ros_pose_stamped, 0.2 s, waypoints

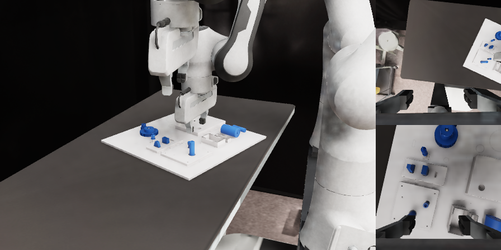R 400 -107 82, -1 0 -100, -19 -98 0, 67. L 335 261 316, 1 1 -100, 4 -100 -1, 78. Camera 75 988 530, 29 -89 -37, -95 -31 0
right_pose: {position: {x: 0.4003, y: -0.1071, z: 0.0815}, orientation: {x: 0.995, y: -0.096, z: -0.004, w: 0.000}}
right_gripper: {position: 0.0674}
left_pose: {position: {x: 0.3349, y: 0.2610, z: 0.3156}, orientation: {x: -1.000, y: -0.019, z: -0.003, w: 0.004}}
left_gripper: {position: 0.0780}

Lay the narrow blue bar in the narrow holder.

right_pose: {position: {x: 0.3731, y: -0.1545, z: 0.1028}, orientation: {x: 0.998, y: 0.069, z: -0.002, w: 0.000}}
right_gripper: {position: 0.0672}
